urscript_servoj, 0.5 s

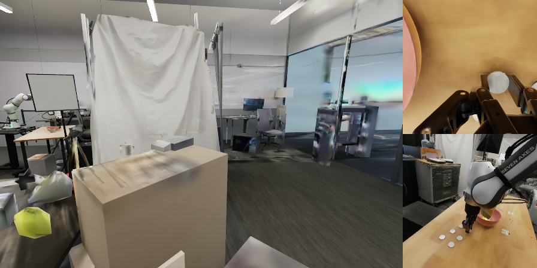R joints 10 45 -3 -98 2 144 -8, 663 89 25, 0 0 -100, -26 97 0, 27. Camera 2899 -3476 615, 7 98 -20, 100 -7 0
servoj([0.1764, 0.7940, -0.0502, -1.7040, 0.0383, 2.5055, -0.1459])
rq_move(172)

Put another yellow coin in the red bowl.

servoj([0.1873, 0.7623, -0.0551, -1.7097, 0.0396, 2.4788, -0.1272])
rq_move(131)
